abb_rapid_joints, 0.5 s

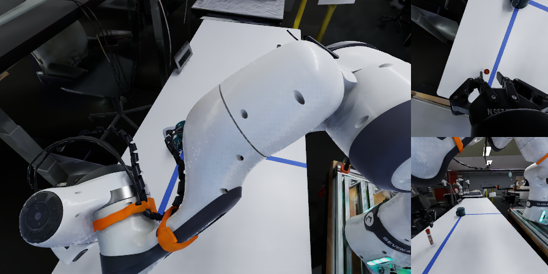R joints 14 44 13 -86 -34 125 -72, 674 223 145, 12 -29 -95, -90 -43 2, 46. Camera 381 341 774, 23 -59 -77, -93 -36 0
MoveAbsJ [13.6,44.1,12.5,-86.0,-34.3,124.5,-72.1], vmax, fine, tool0;
g_MoveTo 45.6;

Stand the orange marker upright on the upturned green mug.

MoveAbsJ [13.4,43.1,13.3,-87.4,-34.6,126.1,-73.2], vmax, fine, tool0;
g_MoveTo 45.8;
